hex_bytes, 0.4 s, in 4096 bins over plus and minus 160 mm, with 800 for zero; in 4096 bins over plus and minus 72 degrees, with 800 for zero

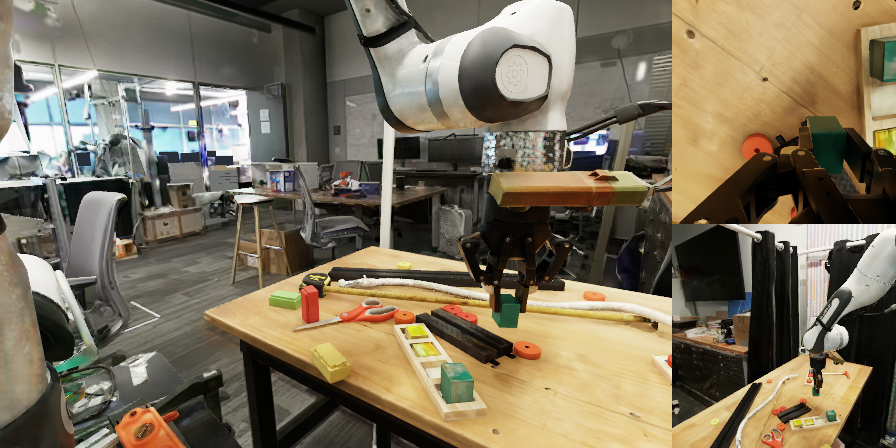R 218 205 447, -1 100 1, -100 -1 6, 24. Camera 315, -1 20 98, 100 3 0

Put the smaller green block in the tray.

7729CDAC880C7FD769FE7
